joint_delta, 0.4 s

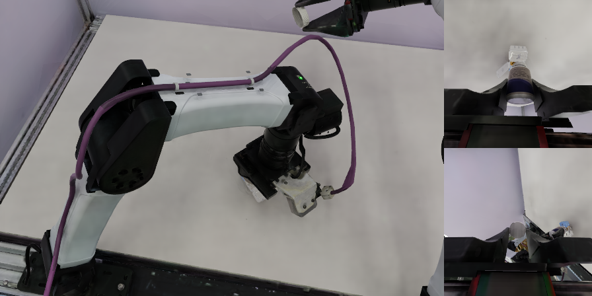R joints 13 125 131 -53 -55 53, 448 -44 301, 20 88 -43, -17 -40 -90, 39. L joints -55 123 100 -71 -1 79, 259 10 69, -2 7 -100, -72 69 6, 50. Camera -112 8 699, 54 10 -84, 17 -99 -1

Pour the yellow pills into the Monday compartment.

R500500500500500500461 L498466467517509648457
